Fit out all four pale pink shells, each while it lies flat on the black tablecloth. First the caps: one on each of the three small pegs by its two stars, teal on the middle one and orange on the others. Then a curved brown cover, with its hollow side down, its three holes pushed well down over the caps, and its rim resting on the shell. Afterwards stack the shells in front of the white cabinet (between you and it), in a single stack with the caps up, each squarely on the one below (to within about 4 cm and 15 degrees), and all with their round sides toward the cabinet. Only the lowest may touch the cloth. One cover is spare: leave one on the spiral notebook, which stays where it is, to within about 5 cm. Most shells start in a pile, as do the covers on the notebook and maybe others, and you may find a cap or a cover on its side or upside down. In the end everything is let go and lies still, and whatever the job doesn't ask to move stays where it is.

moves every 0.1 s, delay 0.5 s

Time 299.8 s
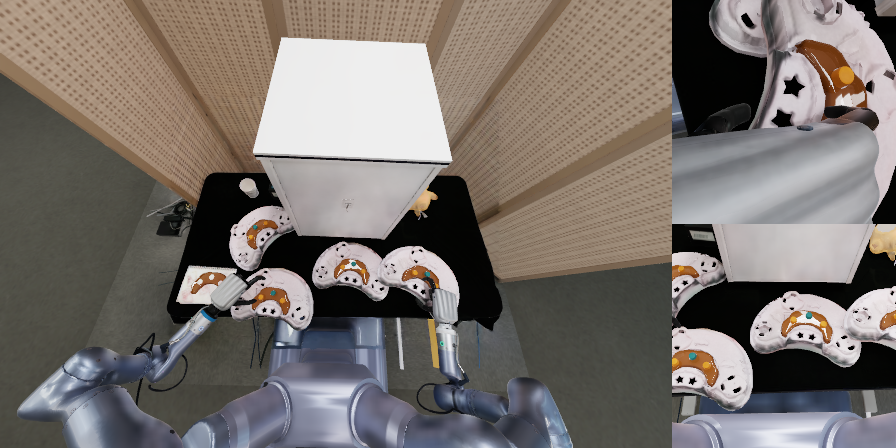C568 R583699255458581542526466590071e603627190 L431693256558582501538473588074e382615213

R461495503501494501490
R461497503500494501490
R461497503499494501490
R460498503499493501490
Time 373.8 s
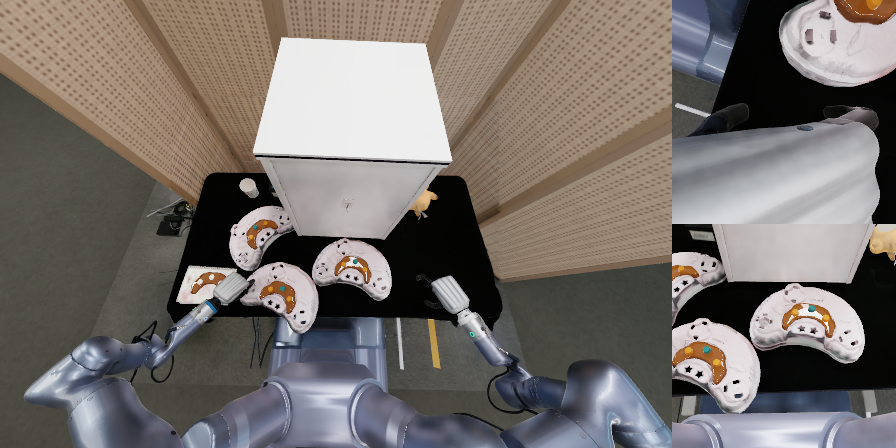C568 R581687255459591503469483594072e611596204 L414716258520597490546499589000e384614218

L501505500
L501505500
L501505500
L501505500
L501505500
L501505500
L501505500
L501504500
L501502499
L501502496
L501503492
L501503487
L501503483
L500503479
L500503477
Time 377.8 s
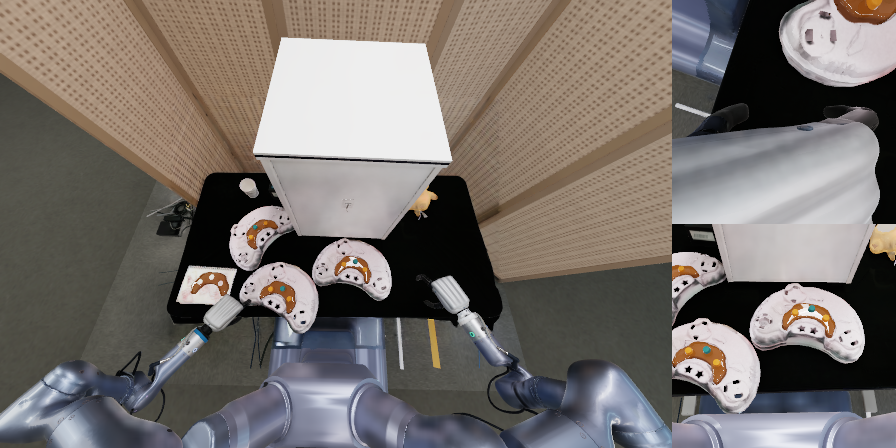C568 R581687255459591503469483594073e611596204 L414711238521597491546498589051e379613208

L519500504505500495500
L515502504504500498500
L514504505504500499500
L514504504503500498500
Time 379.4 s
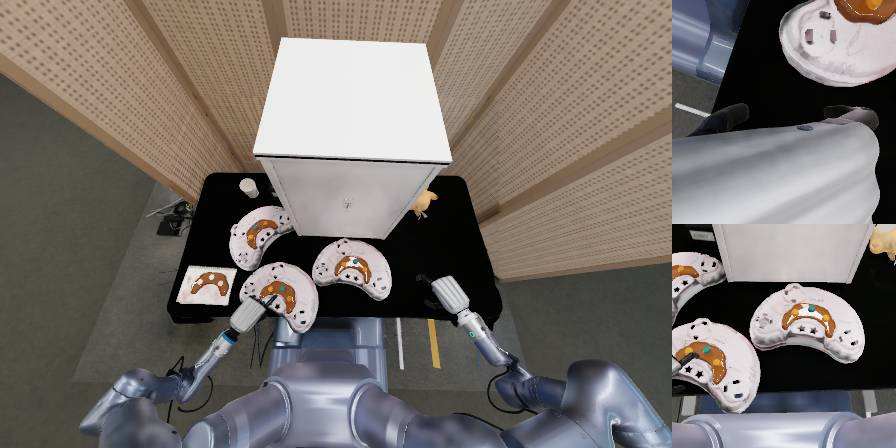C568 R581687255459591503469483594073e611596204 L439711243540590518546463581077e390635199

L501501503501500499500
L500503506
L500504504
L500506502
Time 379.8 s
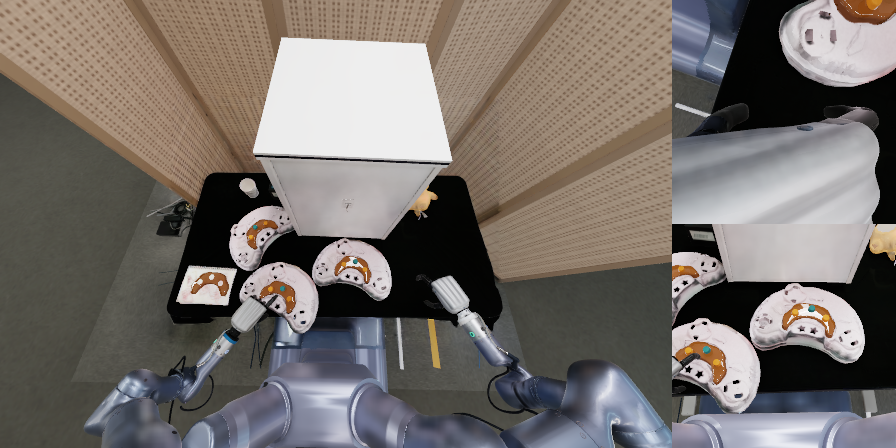C568 R581687255459591503469483594073e611596204 L439712243540590518546463581078e391636199

L501504500
L501503500
L500505501
L500505501
L500505500
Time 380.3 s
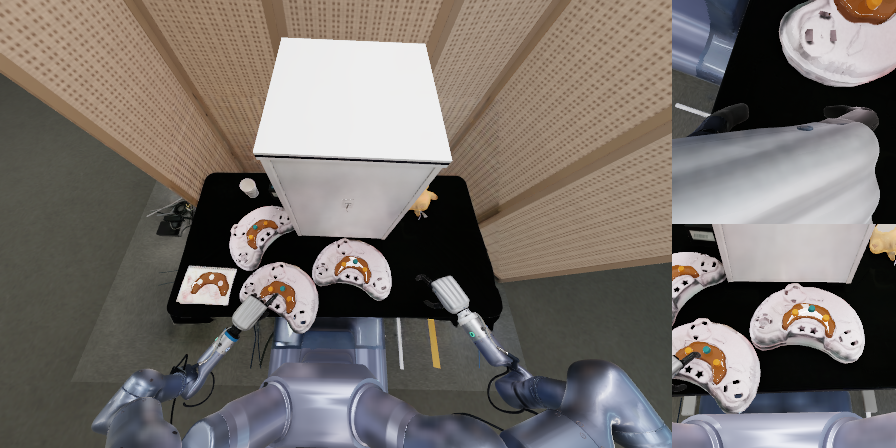C568 R581687255459591503469483594073e611596204 L439714244541589519546462581078e393638198

L500504500
L500504500
L500503500
L500503500
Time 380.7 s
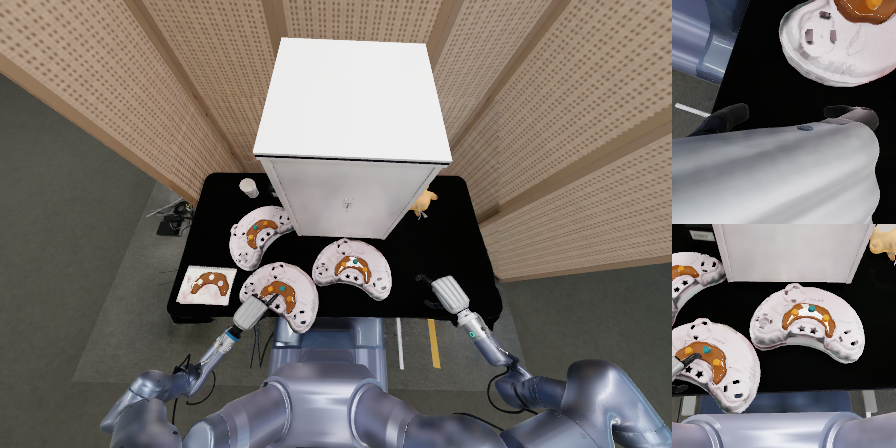C568 R581687255459591503469483594073e611596204 L439716244541589519546462580078e395640197

L500504499
L500504499
L500503500
L500503500
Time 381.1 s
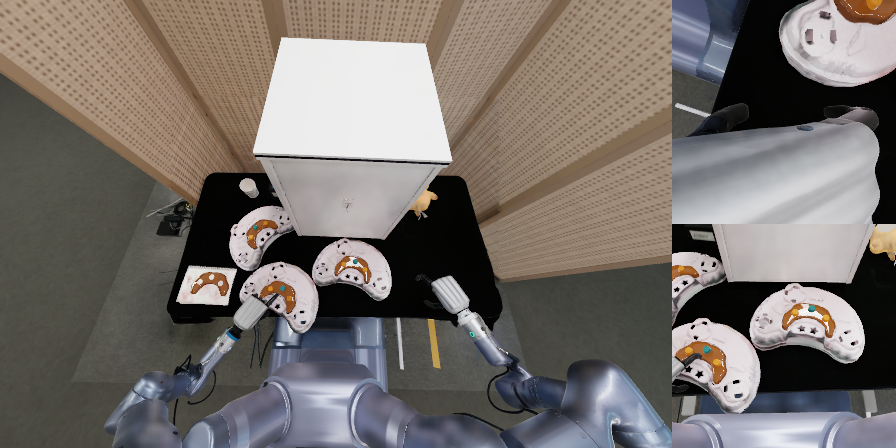C568 R581687255459591503469483594073e611596204 L439716244542589520545461580078e396641196

L499503499
L499503499
L499503499
L499503499
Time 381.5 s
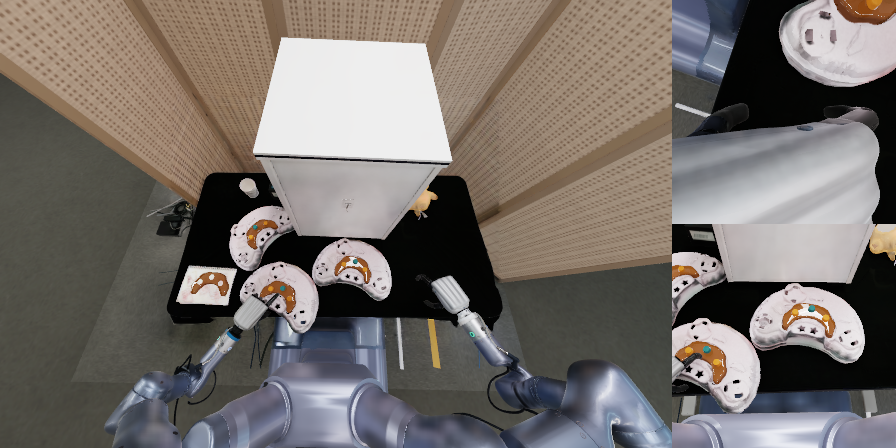C568 R581687255459591503469483594073e611596204 L439716245541589520545461580078e396641196

L499503499
L499503499499500501460
L499503499499500501460
L499504499499500502460
L499504499499500502460
L499504499499500501460
L499504499
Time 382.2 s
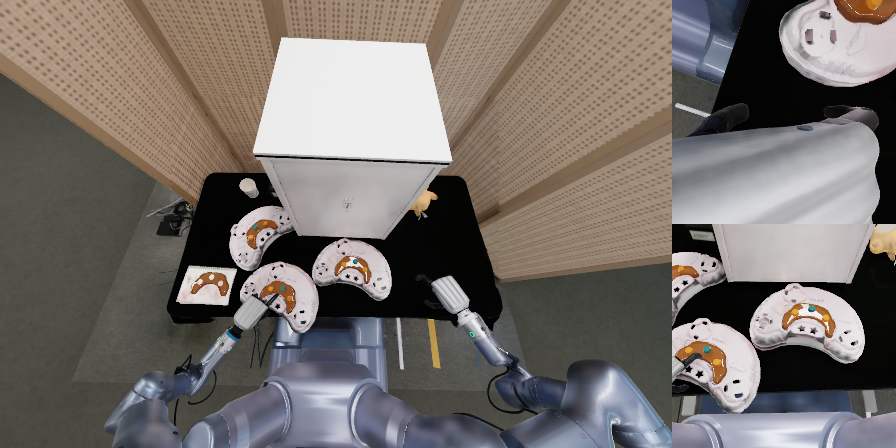C568 R581687255459591503469483594073e611596204 L439716245542589520545461580074e396641196

L499504499
L499504499
L499504499
L499504499
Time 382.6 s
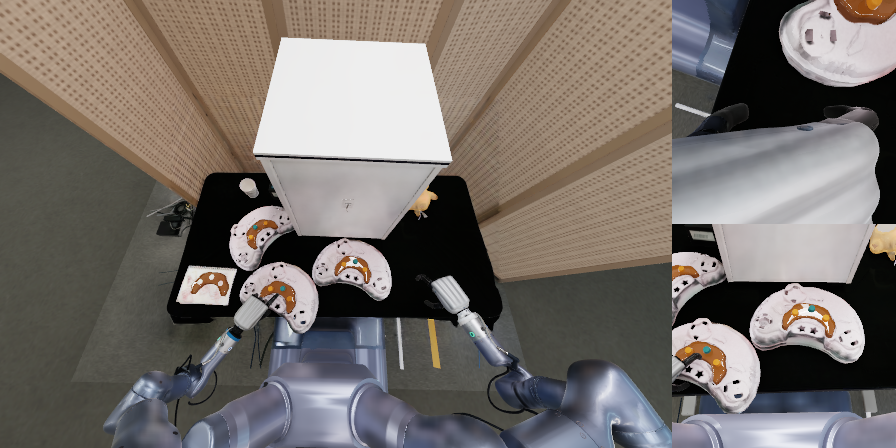C568 R581687255459591503469483594073e611596204 L439716245541589520545461580069e396641197

L499504499
L499504499
L499504499
L499504499
L499504499
L499504499
L499504499
L499504499
L499502500
L500501500
L500500500
L500499500
L500498500
L500497500
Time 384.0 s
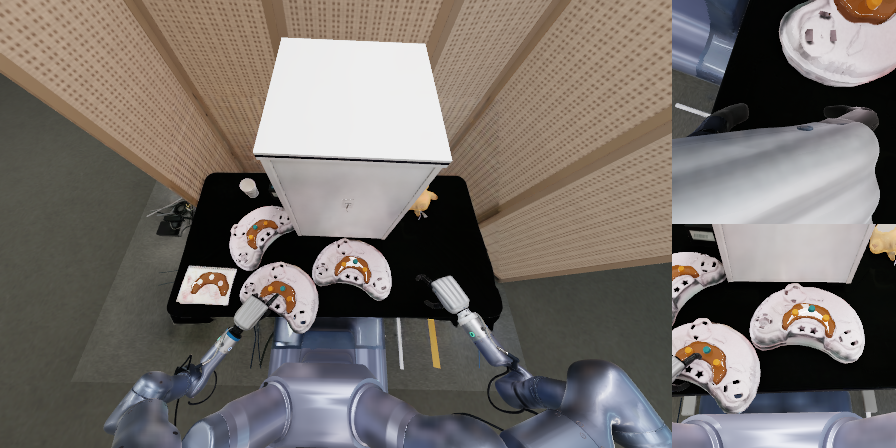C568 R581687255459591503469483594073e611596204 L439716245541589520545461580069e396641197

L500495500
L500494500
L500495501
L501496501
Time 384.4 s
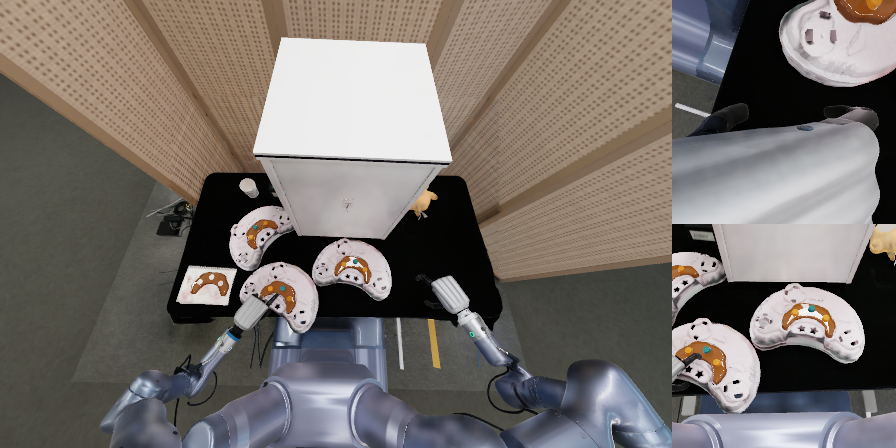C568 R581687255459591503469483594073e611596204 L439716245541589519545462581069e394640197

L501497501
L500497501
L500497501
L500497501
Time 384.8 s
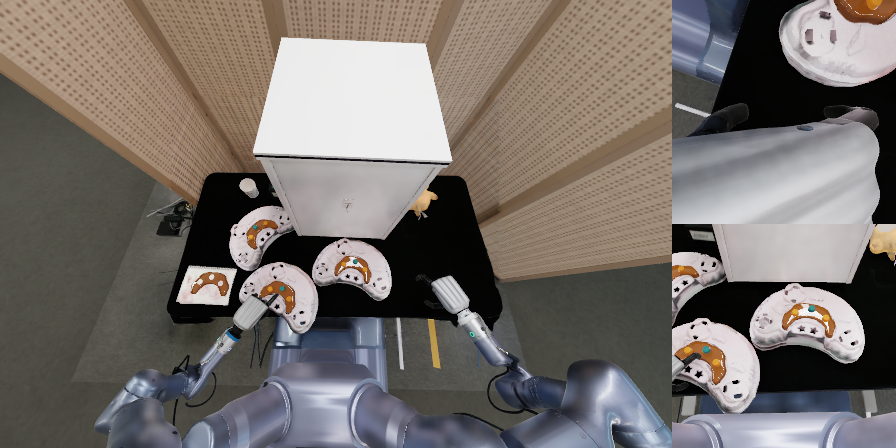C568 R581687255459591503469483594073e611596204 L439715244540590519545463581069e393638198

L501498500
hold
hold
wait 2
L500499498
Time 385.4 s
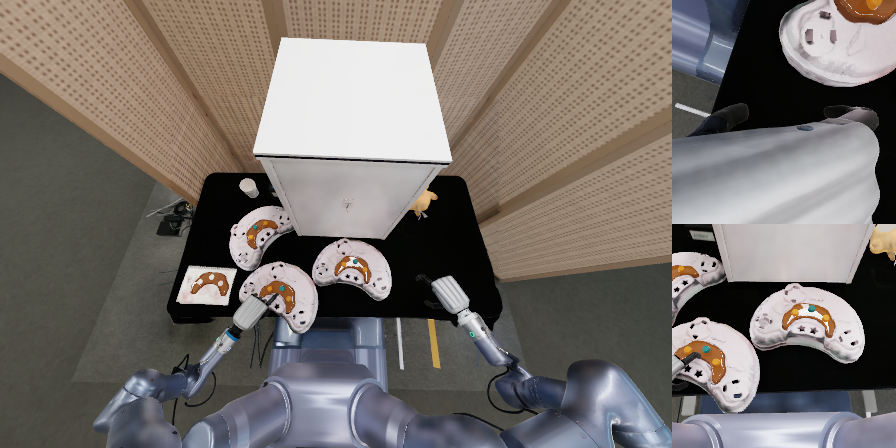C568 R581687255459591503469483594073e611596204 L439714245540590519545463581069e393638198

L500499497500498499490
L499499494500495499490
L500499492500492500490
L500499492500489500490
L500499491499486499490
L500500492499484499490
L501500493500483499490
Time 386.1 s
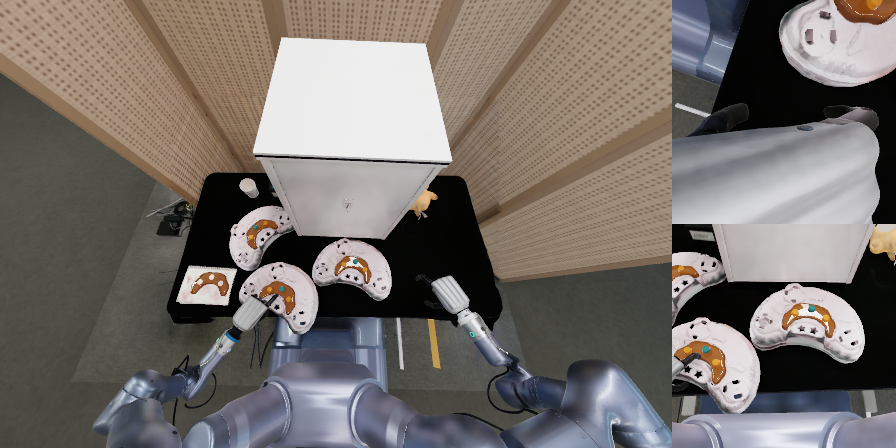C568 R581687255459591503469483594073e611596204 L439714244540589520544462581069e393638197

L501501495500482499490
L501501496500483499490
L501501497500485499490
L501502498500487499490
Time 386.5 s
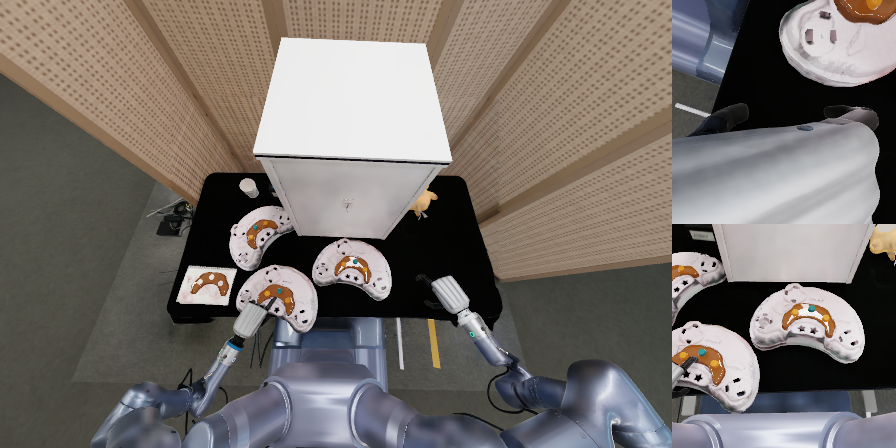C568 R581687255459591503469483594073e611596204 L439713240536589526530462587069e394639191

L501503499499491499490
L500503500499494500490
L499503500500496500490
L500503500
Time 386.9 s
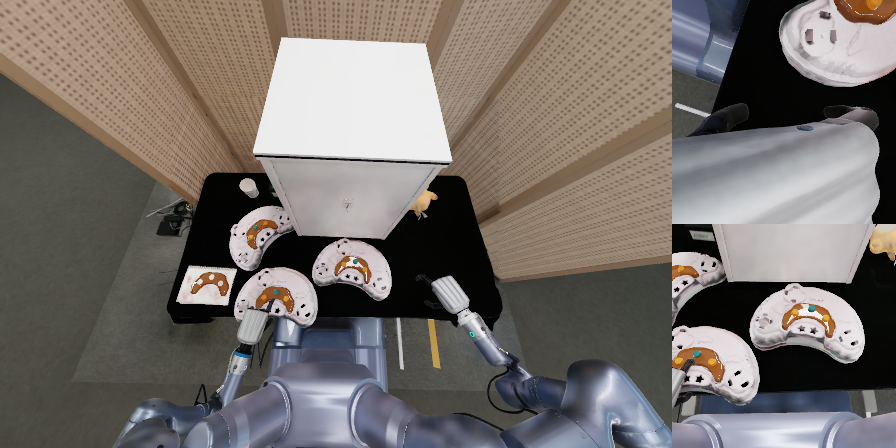C568 R581687255459591503469483594073e611596204 L439714238529589534509462592069e399643182

L499502500
hold
hold
hold
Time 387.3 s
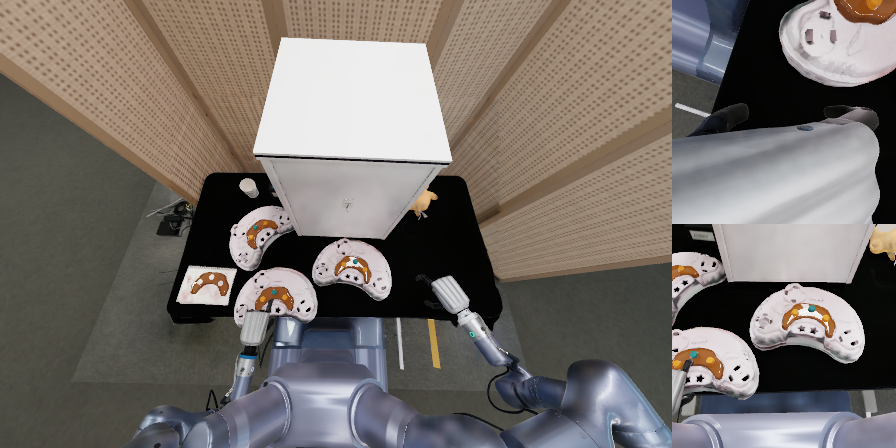C568 R581687255459591503469483594073e611596204 L440715238526589537498462592069e403646179

L500500499500500500522
L500500499500500500522
L500500498500500500515
L500501497499500500505
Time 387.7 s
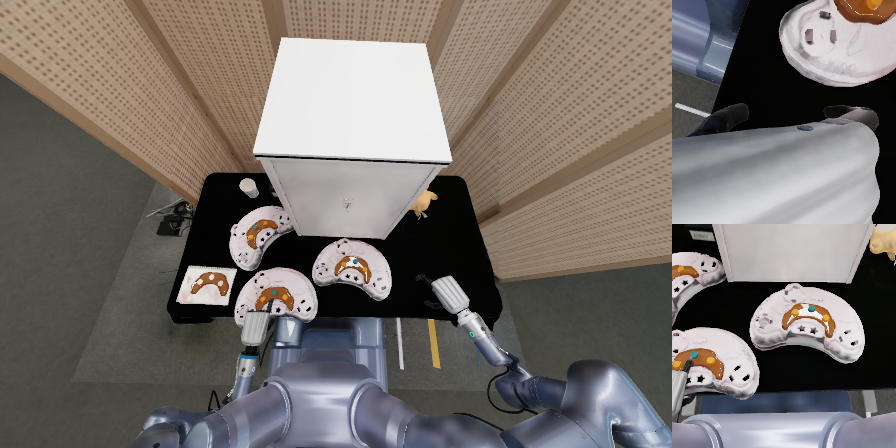C568 R581687255459591503469483594073e611596204 L440715238525589538497462592069e404646178

L500498498499501500500
L499496498499502501500
L498498499499508497500
L497500500499512491500
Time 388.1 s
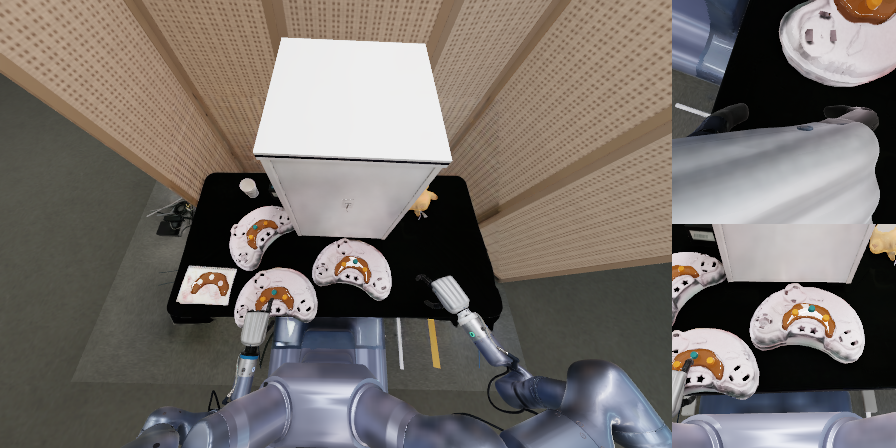C568 R581687255459591503469483594073e611596204 L440715238525589538497461592079e404646178

L493502501500513492500
L495501501501514492500
L497500500501509496500
L498500500
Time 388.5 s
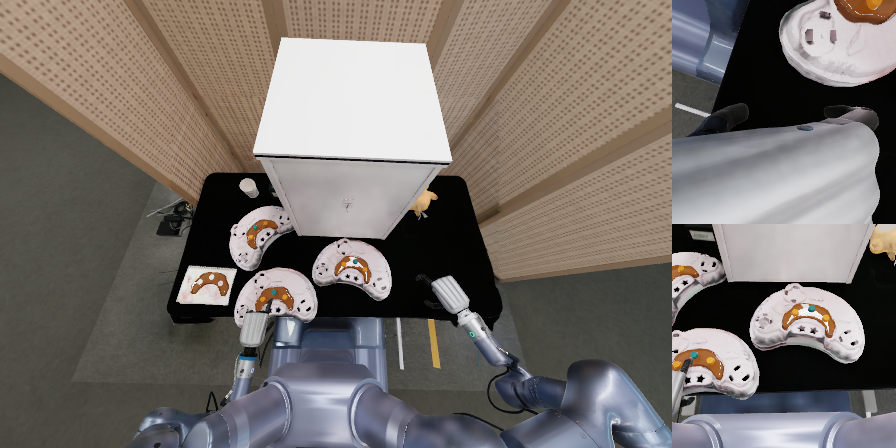C568 R581687255459591503469483594073e611596204 L440714237528589537498462593080e402645179

hold
hold
hold
L500504500
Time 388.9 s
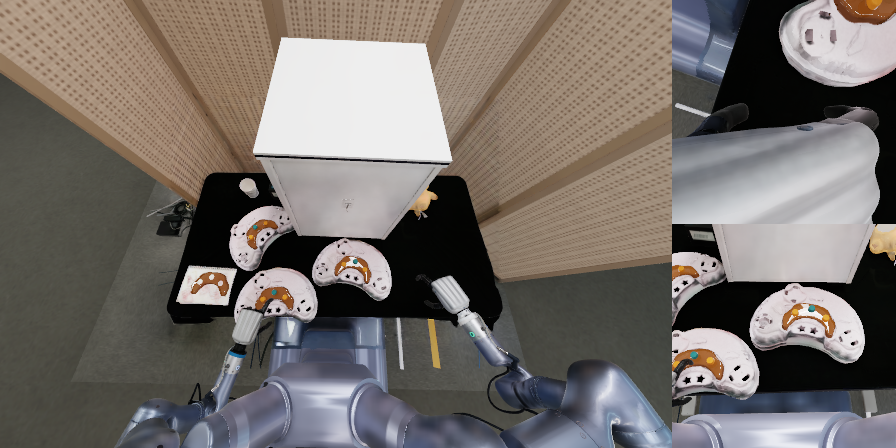C568 R581687255459591503469483594073e611596204 L438714237546584531508462592080e399643183

L500506499
L500507499
L500506500
L500505500
L500505500
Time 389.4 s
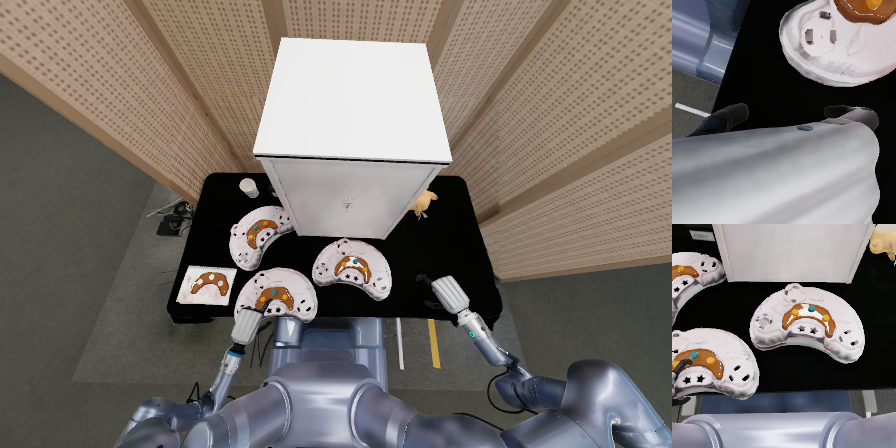C568 R581687255459591503469483594073e611596204 L438714237546584530510461592080e399644183

L500505499
L500504499
L500504499
L500504499
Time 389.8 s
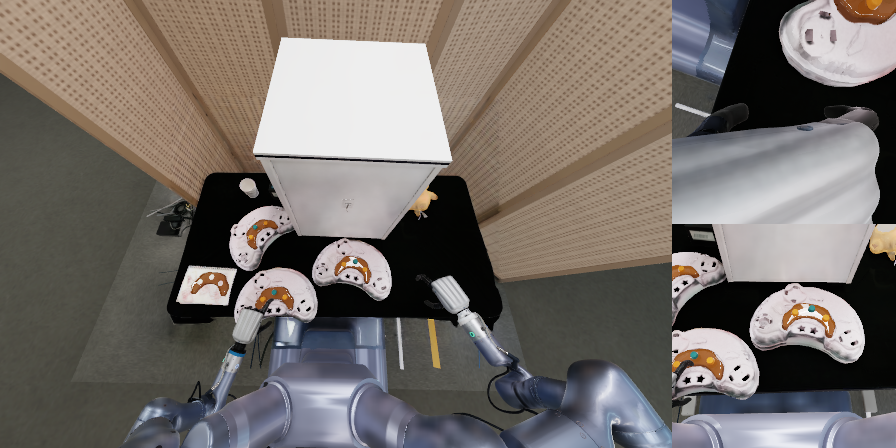C568 R581687255459591503469483594073e611596204 L438716237546584530511461592080e401645183

L499504499
L499504499
L500504499
L500504499
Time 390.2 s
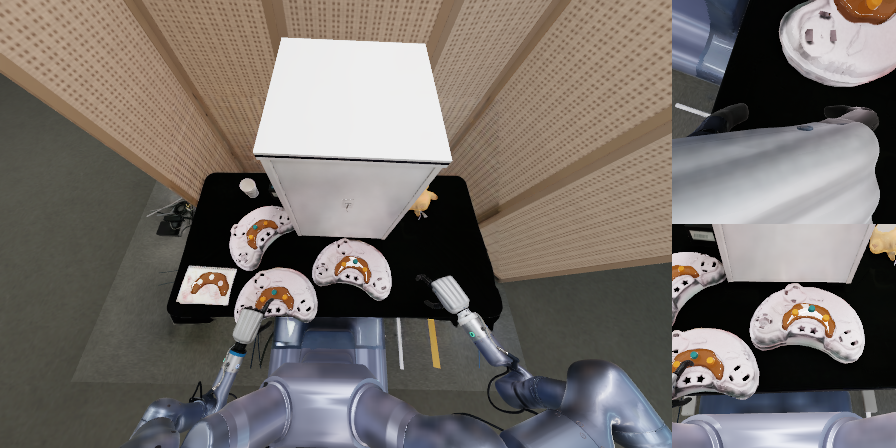C568 R581687255459591503469483594073e611596204 L438716238546583531510460591081e402646182

L499504499
L499504499
L499504499
L500504499
L500503499
L499503499498499501460
L499504499498499500460
L498505499498500501460
L498504499499500502460
L498504499499500501460
L498505499
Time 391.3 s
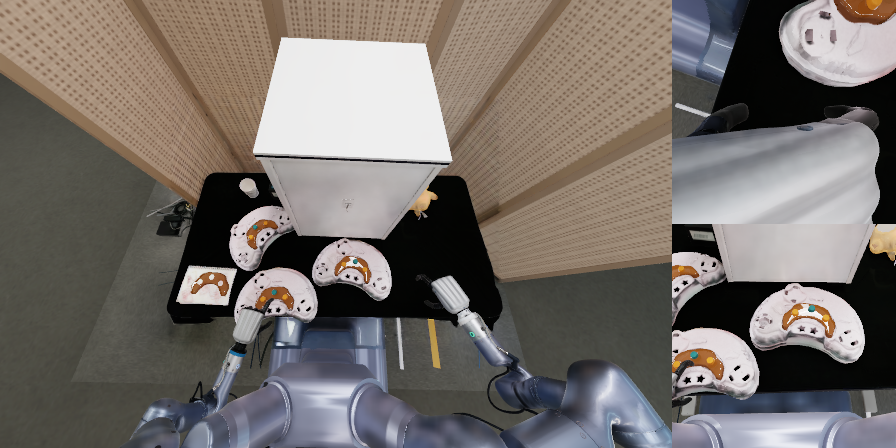C568 R581687255459591503469483594073e611596204 L438716238546583531510460591076e402646182

L498505499
L498504499
L498504499
L498505499
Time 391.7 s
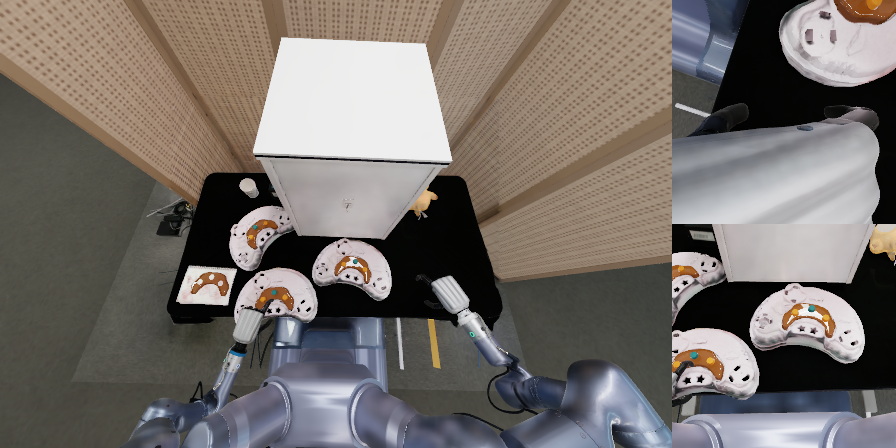C568 R581687255459591503469483594073e611596204 L438716238547583531509461591072e402646182

L498505499
L498504499
L498504499
L498505499
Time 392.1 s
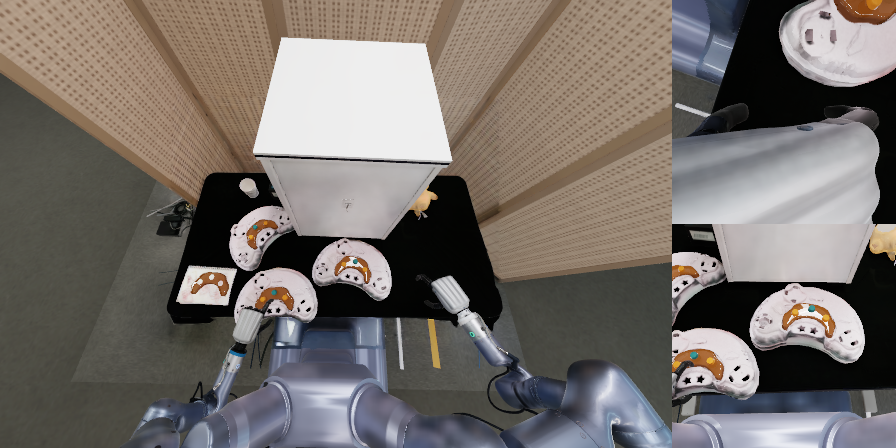C568 R581687255459591503469483594073e611596204 L438716238547583531509460591072e403646182

L498505499
L498504499
L498504499
L498505499
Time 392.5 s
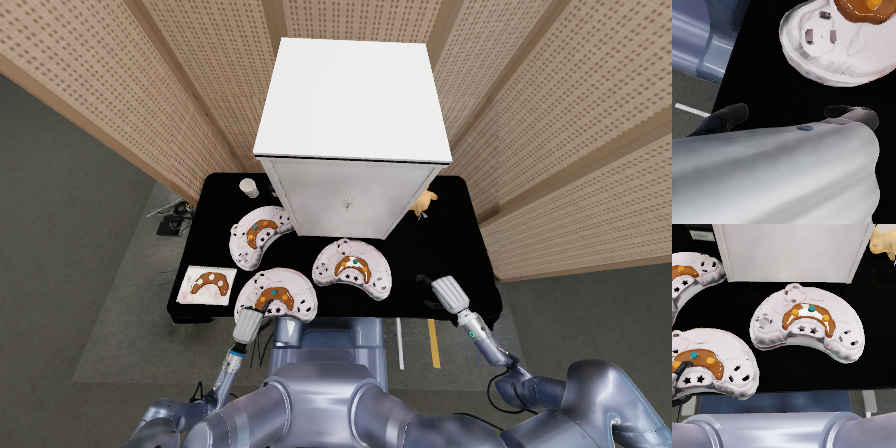C568 R581687255459591503469483594073e611596204 L438716238547583531509460591072e403646182

L499503499
L500501500
L500500500
L499499499
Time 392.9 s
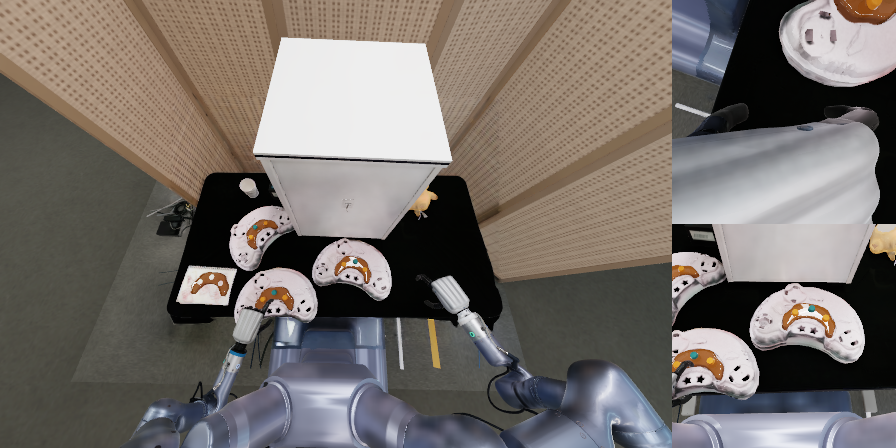C568 R581687255459591503469483594073e611596204 L438716238547583531509460591072e402646182

L499498499
L500496500
L500494500
L500492501
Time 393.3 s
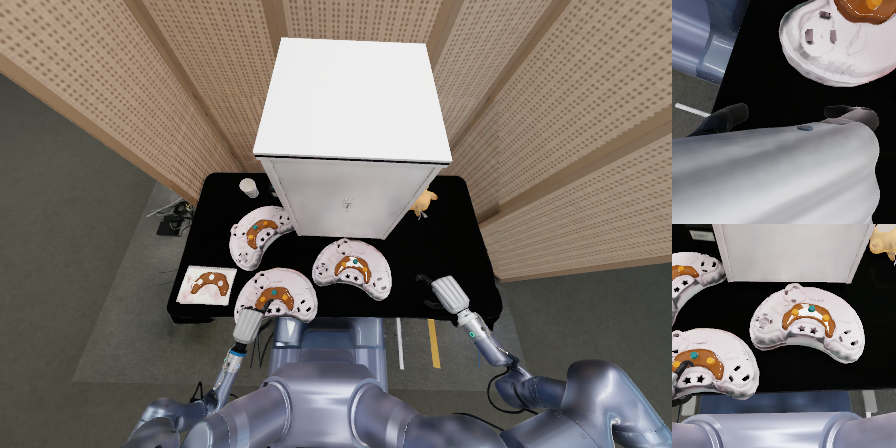C568 R581687255459591503469483594073e611596204 L438716238546583531509461592072e402645182

L500493501
L501495501
L501496501
L501496501
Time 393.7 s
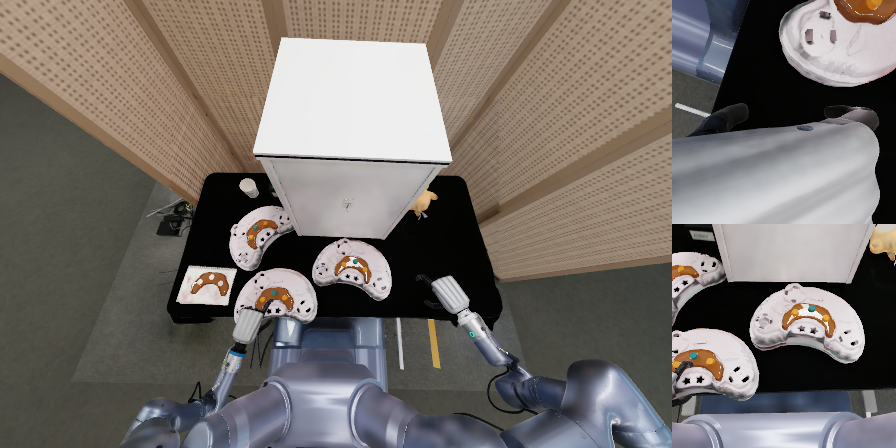C568 R581687255459591503469483594073e611596204 L438716237546584529510462592071e400644183

L501496501
L501496501
L500498501
hold
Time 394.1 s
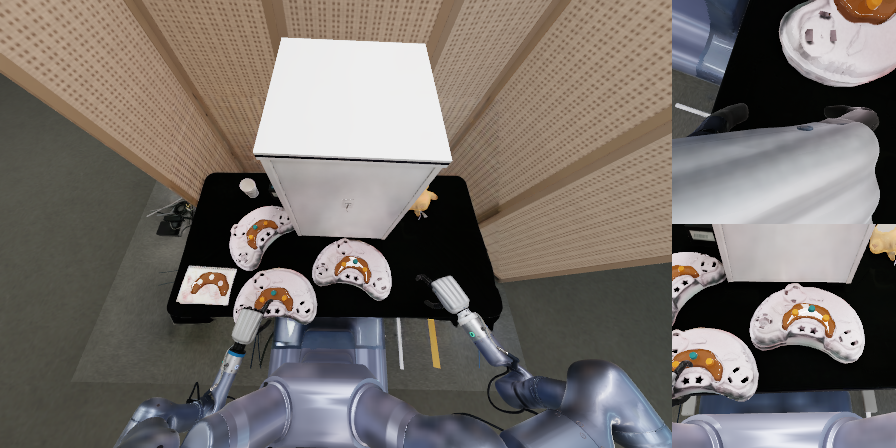C568 R581687255459591503469483594073e611596204 L438715237545584529510463592070e399643183

hold
hold
hold
L498490500499501500490
L496480499499503500490
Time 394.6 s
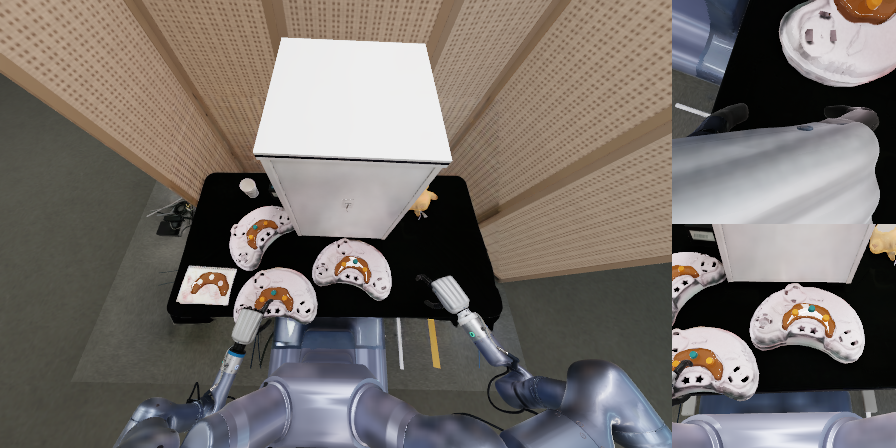C568 R581687255459591503469483594073e611596204 L438714237546584530510462592070e398642184

L494474499499505500490
L495471500498506500490
L498470503498508500490
L501470506498509500490
L507473509499510500490
L510476512499511501460
L516484514498511501474
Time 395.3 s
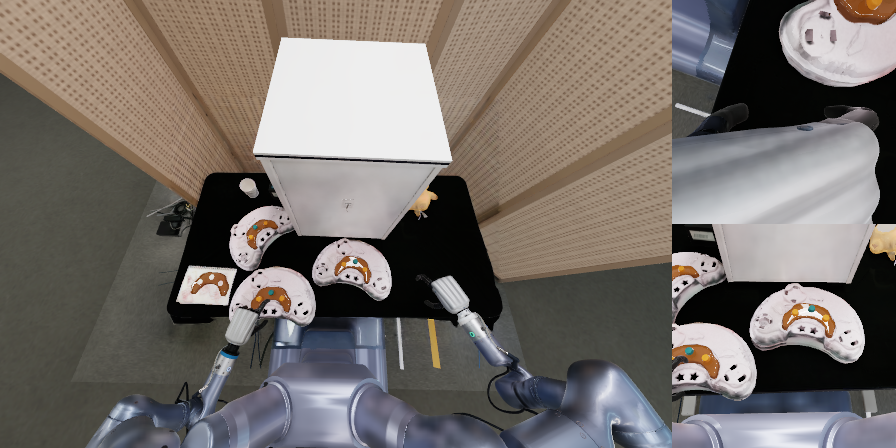C568 R581687255459591503469483594073e611596204 L437705237547584527514463592070e390636188

L520490515499511501481
L500500500500500500500
L500500500500500500500
L504501500
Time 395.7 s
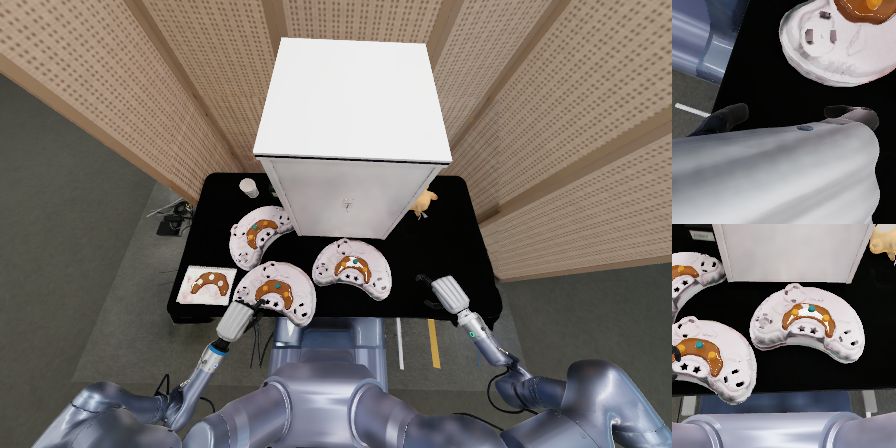C568 R581687255459591503469483594073e611596204 L438693241551584519525464590026e382624197

L504499502
L500502499
L500502499
R498505507500502501500 L497506499499499502540
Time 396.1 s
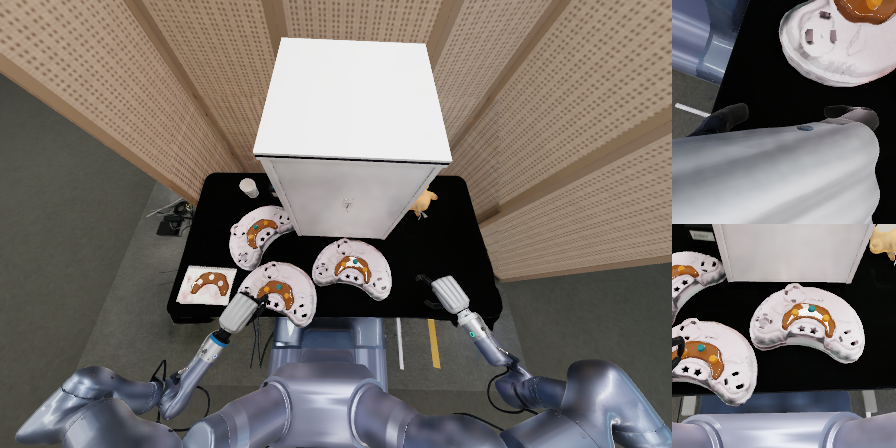C568 R581687255459591503469483594073e611596204 L442689244552584515532464588000e381619204

R497510513499504502500 L494510498499498503540
R494517521498506504500 L492514497501495505540
R493521526497508506500 L492516496502494506540
R492519523498507505500 L495513496501494504536
R492519523498507505500 L495514498501495504519
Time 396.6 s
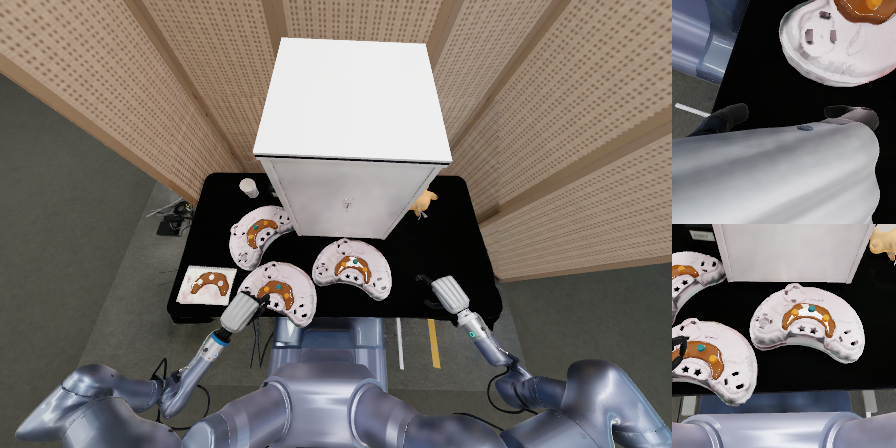C568 R581688255459591503470483594074e611597205 L443688245552584514534465587007e381619205

R492522526497508506500 L495516499501495505507
R492521525497507505500 L495516500500495505500
R491522523497507505500 L498518500500496503500
R490524524497509506500 L498519500500497503500
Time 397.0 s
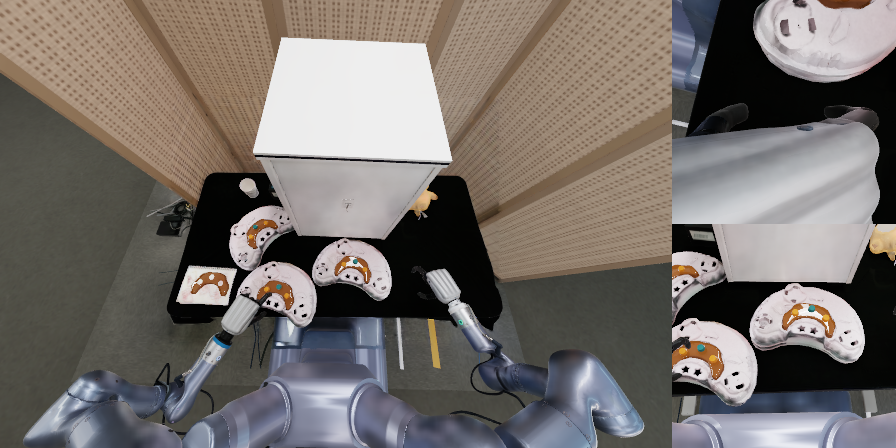C568 R580694263454589505480484597074e609603207 L440693244545587519531465588066e381622202

R490523522497508506500 L498518499499497503500
R490520517497507505500 L498516499499498502500
R491517513498506503500 L500514499
R491515510498505503500 L500511499
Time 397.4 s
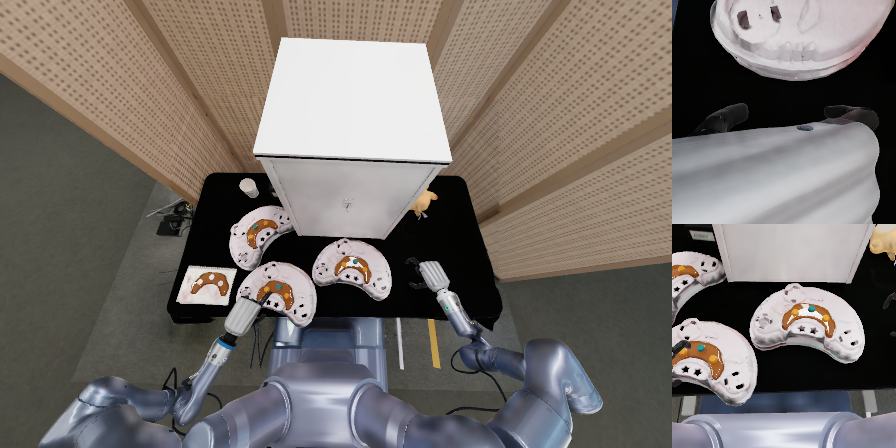C568 R577703273448585507491487599074e606611211 L438699244538590523528465590076e383627198

R493512508498504503500 L500509499
R494510506498503503500 L500508500
R495508505499502502500 L500507500500499501500
R497505504 L500505499
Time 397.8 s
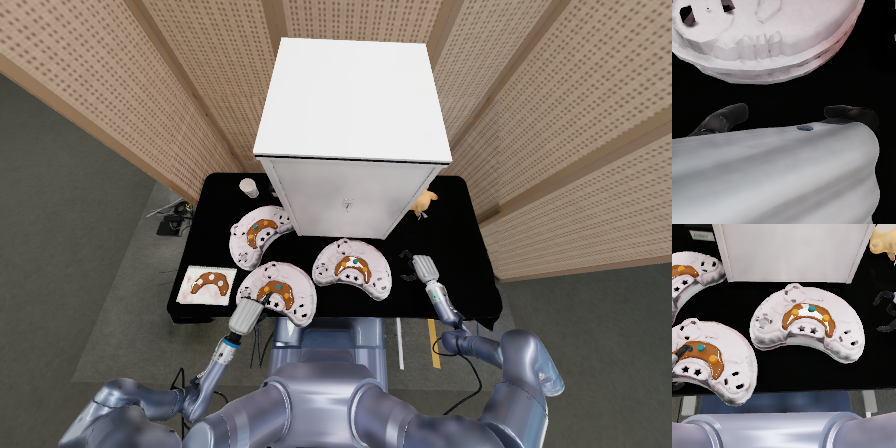C568 R574712281443582509503491600074e601620214 L438706244535591524526466590076e386631196

R496504501499501501500 L500506499
R495505500 L499507499
R494506499 L499508499
R495507499500501501500 L500508499
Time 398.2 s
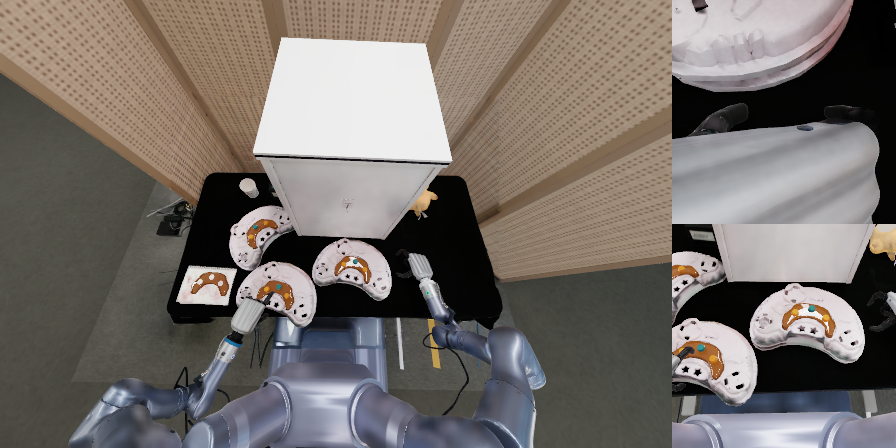C568 R571717284441580510509494599074e598624215 L438709244534591524526466590076e388633195

R497504500 L500505499
R498501499 L500503499
R500500500 L499502499
hold
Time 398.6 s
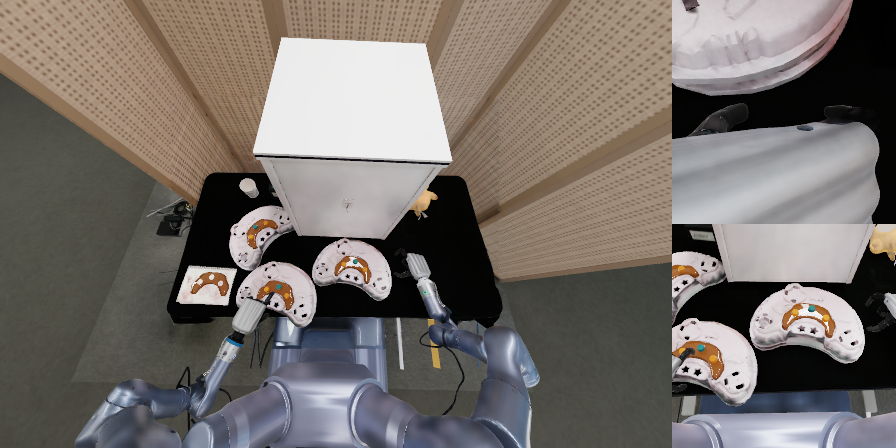C568 R570719284440579510510495599074e596626215 L438711244534591524526466590076e389635194

hold
hold
hold
hold
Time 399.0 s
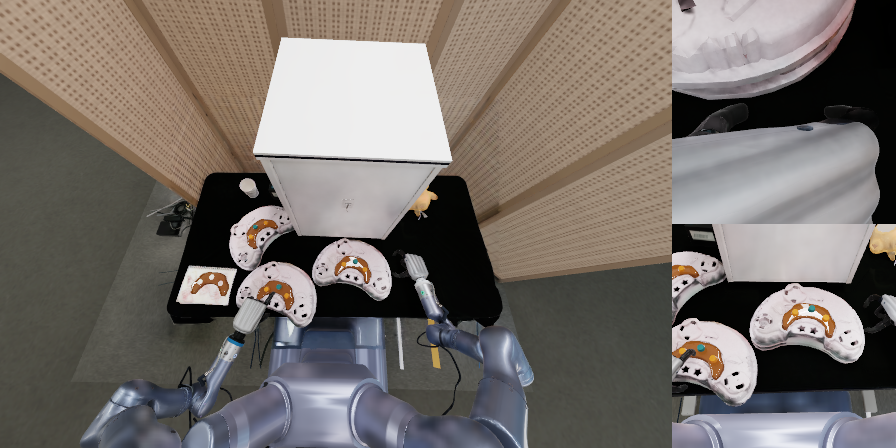C568 R569720284439579511511495599074e595627215 L438712244534591524526466590076e390636194

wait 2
L501501501
L501502501
L501505501
L500507500
L500504500
L500504500
L500506500
L501505500
L500506500
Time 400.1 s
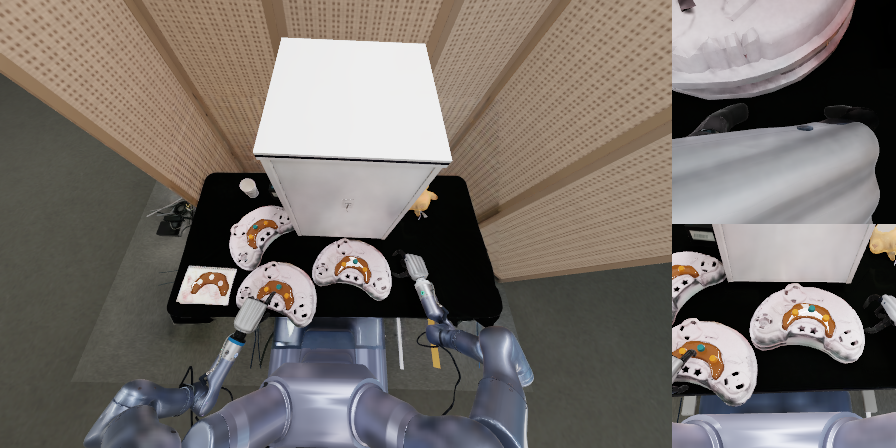C568 R569720284439579511511495599074e595628214 L438714244534591524526467591077e391637194

L500505499
L500505499
L500505499
L500505499
